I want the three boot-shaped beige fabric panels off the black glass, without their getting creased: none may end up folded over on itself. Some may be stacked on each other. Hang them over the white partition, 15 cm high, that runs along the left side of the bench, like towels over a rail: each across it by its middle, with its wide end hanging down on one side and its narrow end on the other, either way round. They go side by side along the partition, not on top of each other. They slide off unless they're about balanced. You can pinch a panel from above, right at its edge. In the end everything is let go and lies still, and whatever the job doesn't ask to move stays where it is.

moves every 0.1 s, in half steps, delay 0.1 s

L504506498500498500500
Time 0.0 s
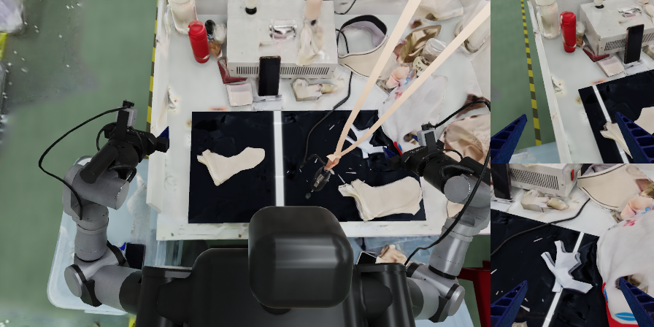C573 R617766349469560574593503537104e616741241 L433733350520557580597500475103e406735251

L508512498498494501500
L519532493496488500492
L527544491495484498492
L537562485492480497486
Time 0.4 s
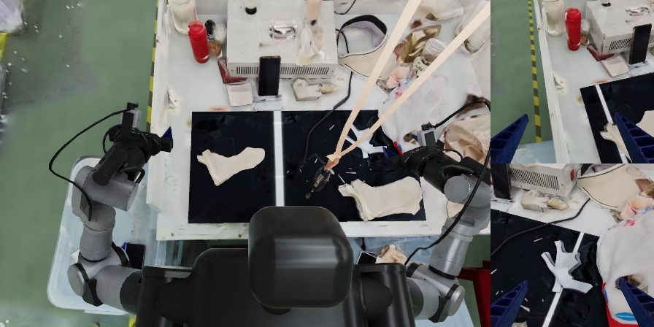C573 R617766349469560574593503537104e616741241 L435736350514558580598500483098e408737251

L544572484492474497489
L553582480490472498483
L557584480490472498488e540532508
L560582480490472498484e546530515
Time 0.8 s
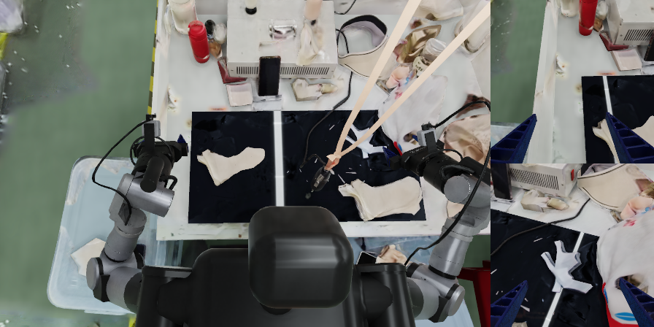C573 R617766349469560574593503537104e616741241 L442751347497562578600498505078e417745251

L559580483491472500489
L560582485490472498483
L560582485490472498488
L555582485490472498484
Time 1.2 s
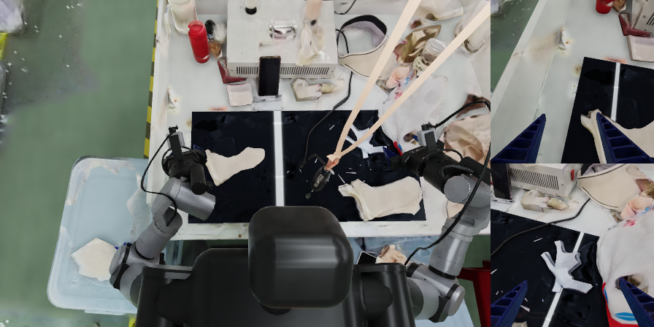C573 R617766349469560574593503537104e616741241 L454770343478567570595499531054e431752254

L553582486490474498490
L546578490493478499489
L543574491495482498493e557516493
L533562494496490500494
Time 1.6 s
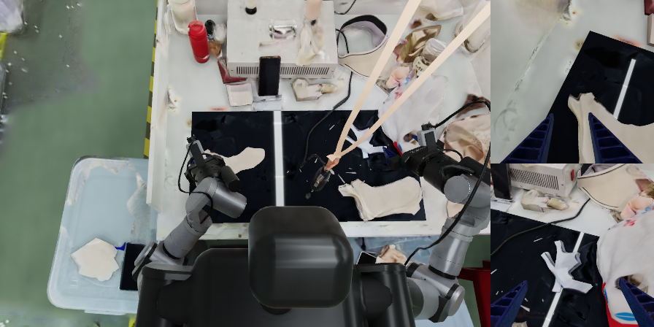C573 R617766349469560574593503537104e616741241 L462784340468571563589499546040e442757255

L524554494496494500500
L511538494
L506526495
L501512497
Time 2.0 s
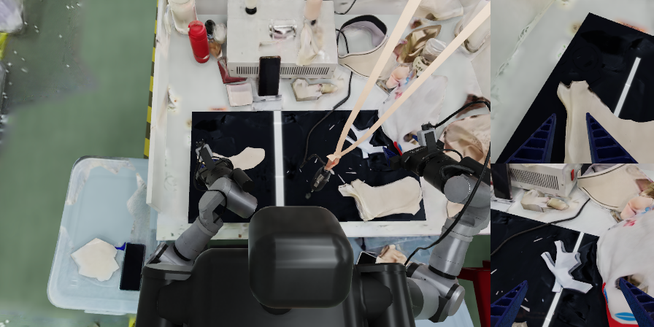C573 R617766349469560574593503537104e616741241 L467793340466572561587500549036e448758254

L501506497e493498504
L501504497
hold
L500498504
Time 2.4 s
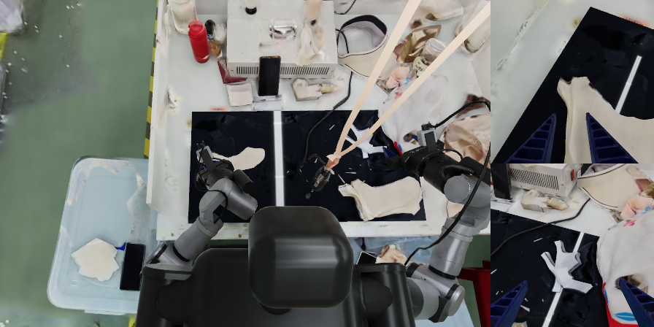C573 R617766349469560574593503537104e616741241 L467795339466573560587500549036e447758254

L500498504
hold
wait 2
L501504502
L501508502
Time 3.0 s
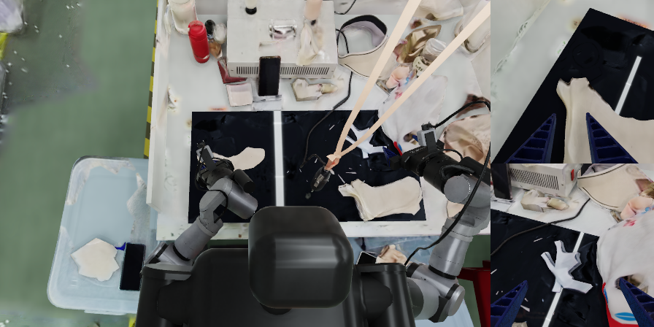C573 R617766349469560574593503537104e616741241 L467795340466572560587500550036e447758254

L504510503
L503510501
L503512501
L504512498
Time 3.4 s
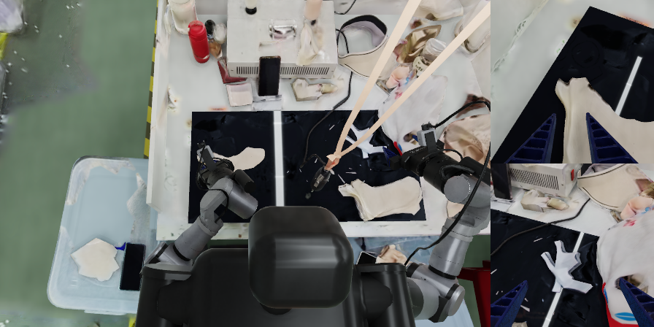C573 R617766349469560574593503537104e616741241 L467796340466572560587500550036e447758254

L503508496e488496506
L503510496e486496507
L498510501
L500512500
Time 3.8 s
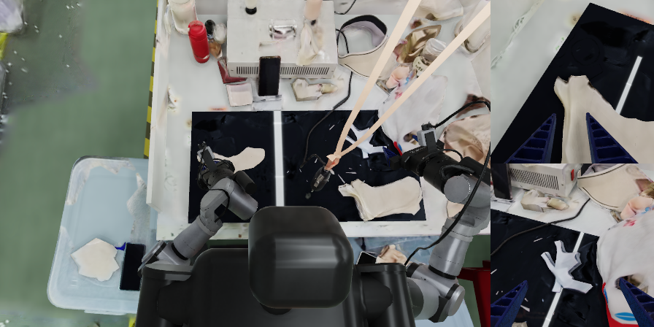C573 R617766349469560574593503537104e616741241 L467798340466572560587500550036e446757255

L500508500
L501510497
L501512497
L500514496
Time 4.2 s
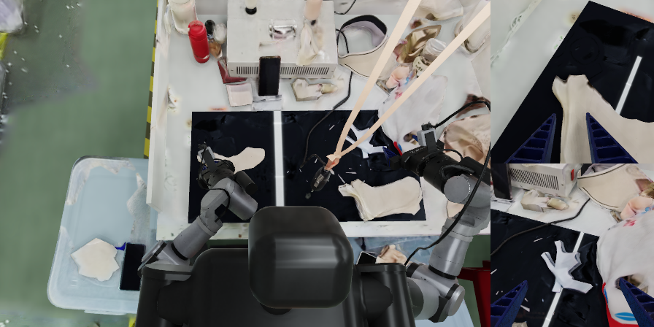C573 R617766349469560574593503537104e616741241 L467800341466572561587500549036e446757255

L500512496
L499514494e488496504
L499516494e487496505
L497512499
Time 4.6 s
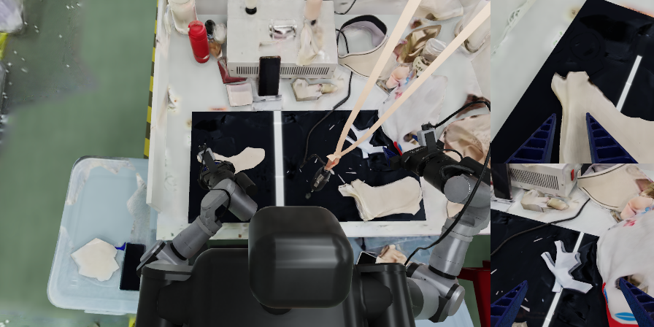C573 R617766349469560574593503537104e616741241 L467802340466572560587500550036e445757255

L500506500
L500508500
L502512499
L501514497
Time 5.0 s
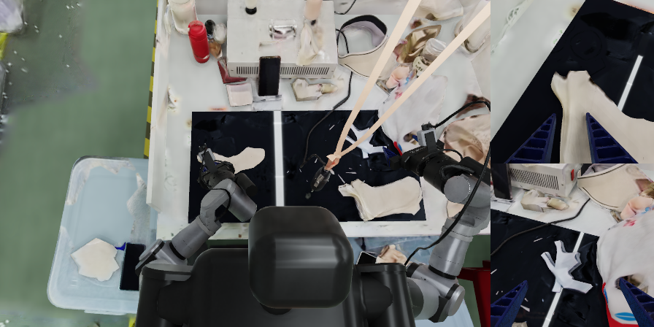C573 R617766349469560574593503537104e616741241 L467803340466572560587500550036e444757255

L501510497
L500506496500500500464
L500500500500500500464
L500500500500500500476
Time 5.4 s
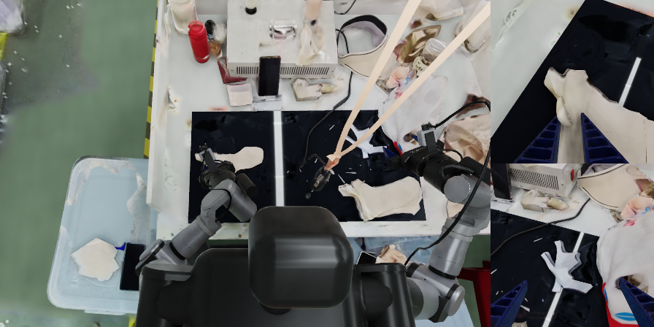C573 R617766349469560574593503537104e616741241 L467803342466571562587499549020e444757255

L501500497500500500481
L500500496498500501483
L501502493497500499485
L501502493497500499487
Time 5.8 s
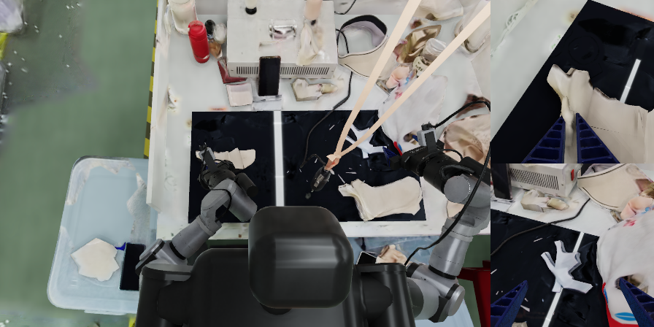C573 R617766349469560574593503537104e616741241 L467802342466570562587499550011e444757256

L501502493497500499490
L501502493498500501491
L499504494498500501491
L499504494498500501491
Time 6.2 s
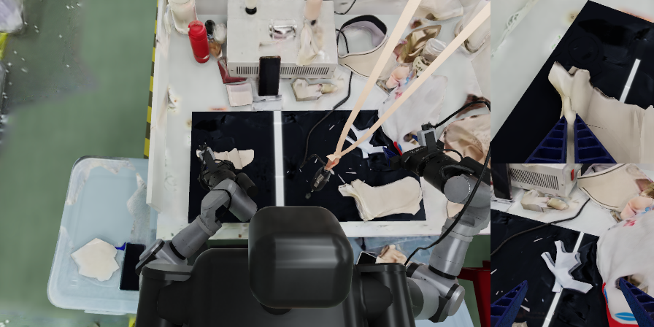C573 R617766349469560574593503537104e616741241 L467802342466570562587499550009e444757256

L499504494
L499504494
L500504496
L500504496
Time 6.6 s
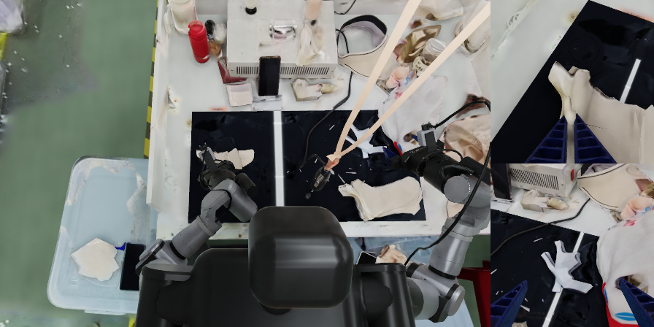C573 R617766349469560574593503537104e616741241 L467802341465570562587499550009e444757256

L500504496
L500502496
L500502496
L499502498
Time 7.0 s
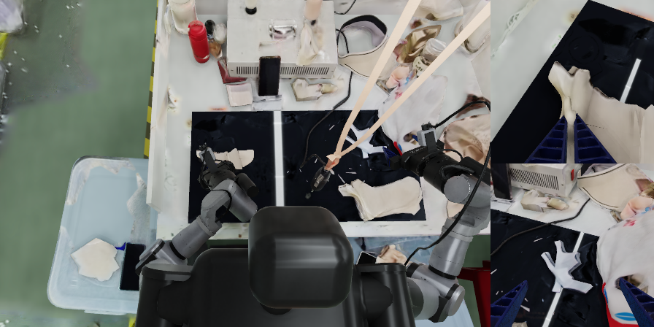C573 R617766349469560574593503537104e616741241 L467802341465570562587499550009e444757256

hold
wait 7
L502480499
L502458499
L507420510502518495492
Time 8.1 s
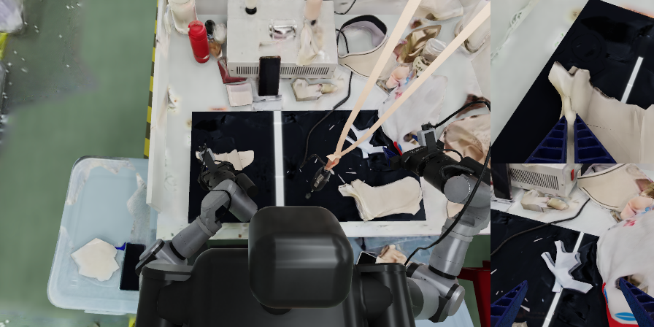C573 R617766349469560574593503537104e616741241 L467801339465572560587501550009e443756256

L513388520504536491492
L503372528509534491492
L504374529510528493492
L497374538510526493492
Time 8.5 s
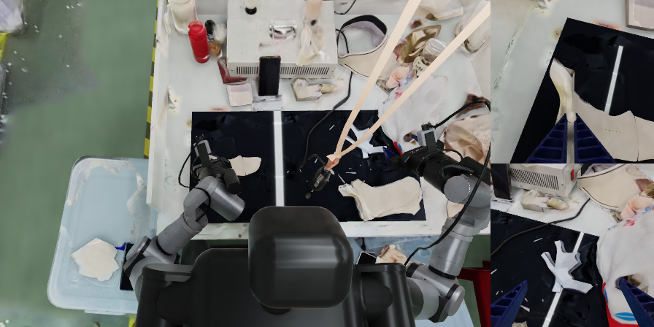C573 R617766349469560574593503537104e616741241 L468783340482574564595497530009e436753259

L493374544509526491492e478470549
L484380556510512493492e490464564
L481386564510500493492
L480400571508500494492
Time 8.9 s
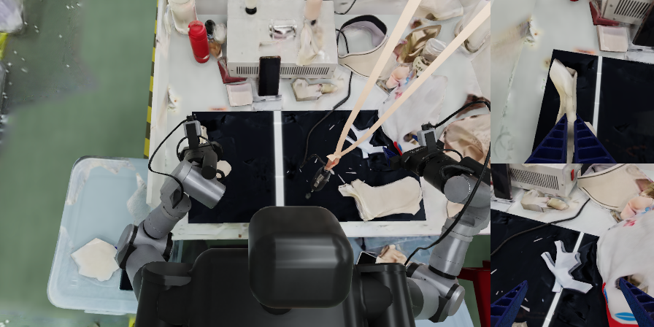C573 R617766349469560574593503537104e616741241 L466761348495574567598491516009e432747269

L477410577507500496492
L485444549505498497492e485458541
L495470521506498499492e486478516
L502486508
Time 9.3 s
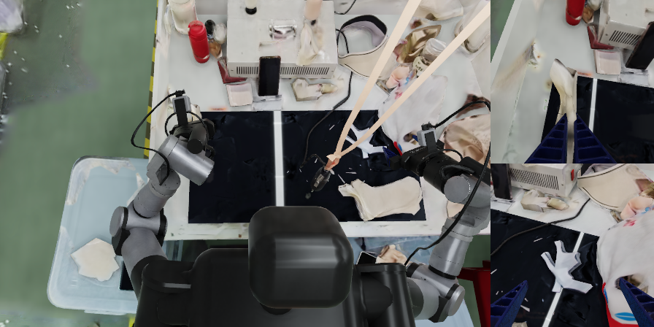C573 R617766349469560574593503537104e616741241 L463749358497573568598488517009e429738280

L504486507
L504486507
L504486507
L503488505
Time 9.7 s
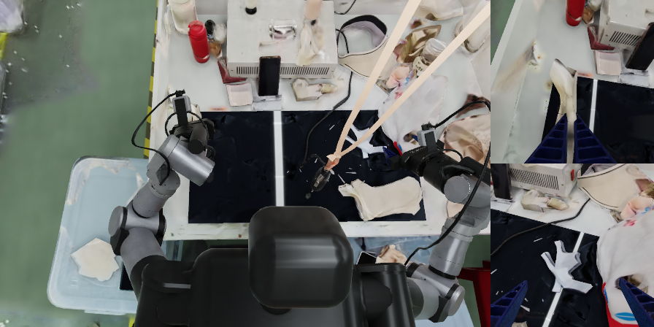C573 R617766349469560574593503537104e616741241 L463749358497572569598488517009e428738280

L502492504
L501496502
hold
hold
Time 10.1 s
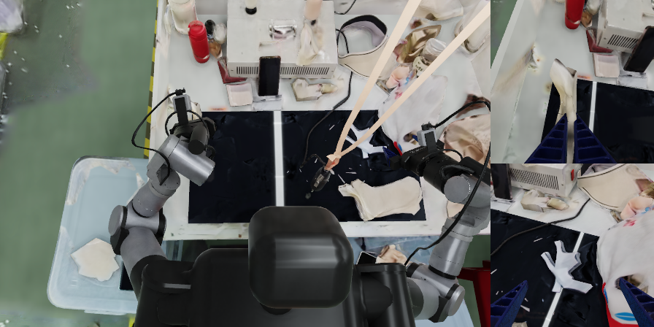C573 R617766349469560574593503537104e616741241 L463748359497572570598488516009e429737280

hold
hold
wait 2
L496500509
L490500519
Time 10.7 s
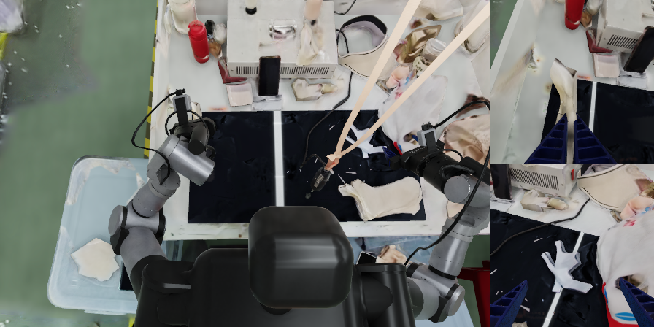C573 R617766349469560574593503537104e616741241 L463748359497571570598488516009e428737280

L478500541497500504492e476468515
L470500556498500505492e473458521
L457500574499498507492
L455504584497500508492
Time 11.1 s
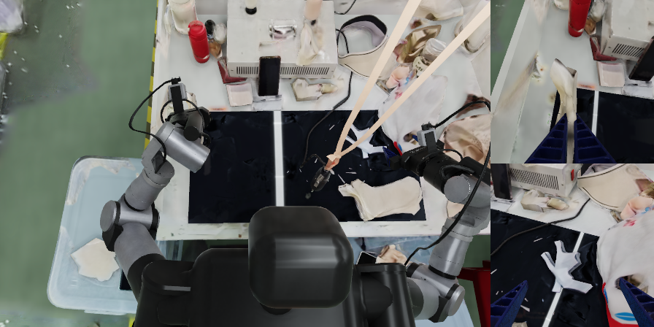C573 R617766349469560574593503537104e616741241 L458747369496571570598490516009e425731283

L453504587497498508492
L453504587498498505492
L452504586498498505492e508456534
L452504586497498506492e515452537
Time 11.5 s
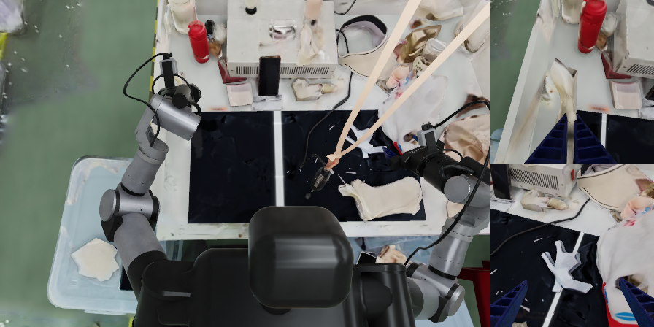C573 R617766349469560574593503537104e616741241 L449748387492572569599495516009e427725290

L448506574497500506492
L447510563498498505492
L439520543
L436524524
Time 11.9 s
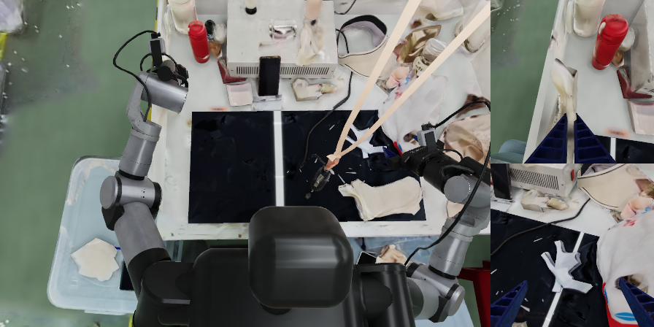C573 R617766349469560574593503537104e616741241 L438749402489572569599500517009e429717295

L426526509
L424526501
L425532494
L426536491496498497492
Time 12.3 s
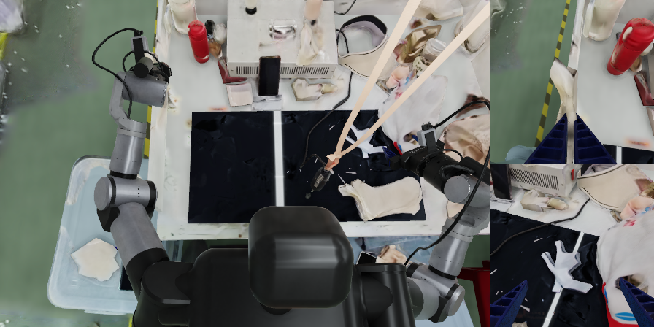C573 R617766349469560574593503537104e616741241 L424753405489571569599500516009e426715295

L434534494497500495492
L436534493498498492492
L444540493497498490492
L449546493496498488492
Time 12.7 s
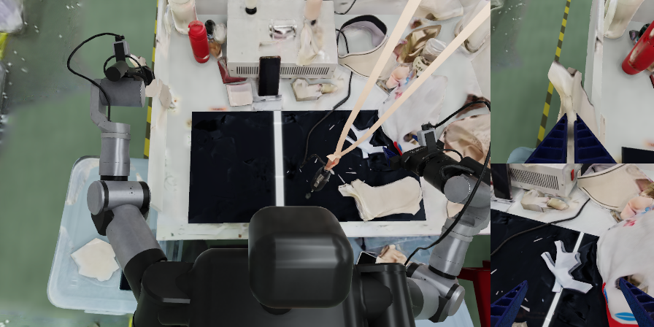C573 R617766349469560574593503537104e616741241 L411759404493572569599495516009e423714293

L463550494497498486492
L474546498500498487492
L492548497500498487492
L501550497499498485492
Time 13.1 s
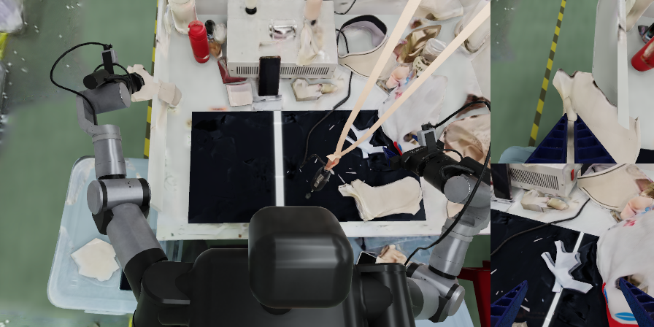C573 R617766349469560574593503537104e616741241 L405769403499573569598486517009e425712295

L509544500498500488492
L512538498499500489492
L512526498500500491492e518484513
L510518497
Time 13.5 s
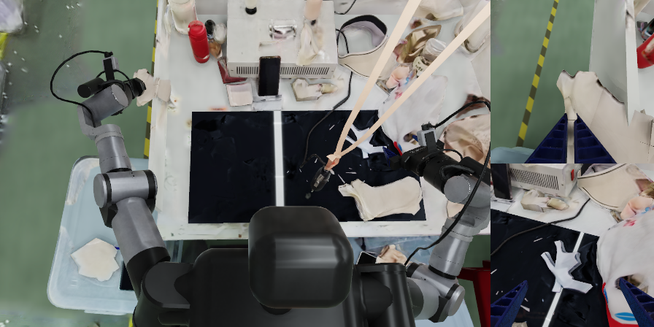C573 R617766349469560574593503537104e616741241 L406776403504572569596479517009e428708298

L509506500
L507502501
L505502502
L505502502
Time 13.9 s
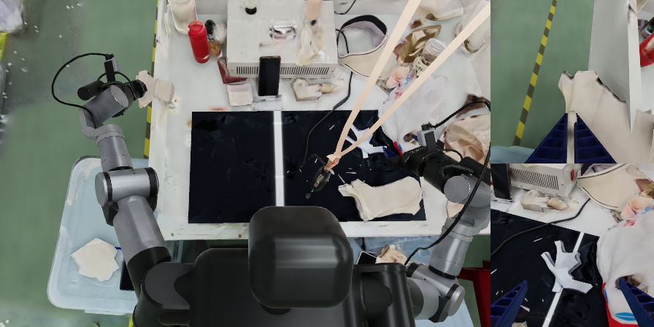C573 R617766349469560574593503537104e616741241 L406777403504572569596478517009e429708299

L505502502
L505500502
hold
hold
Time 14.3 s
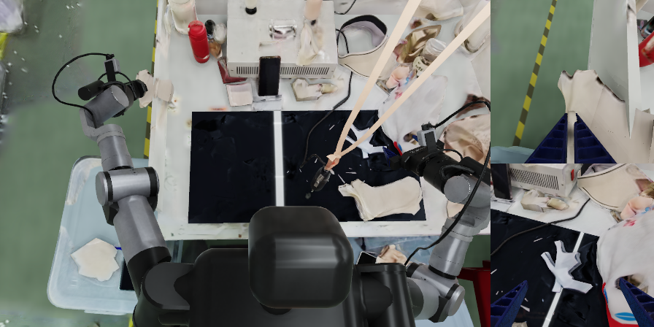C573 R617766349469560574593503537104e616741241 L407777403504572569596478517009e429707299

hold
hold
hold
hold
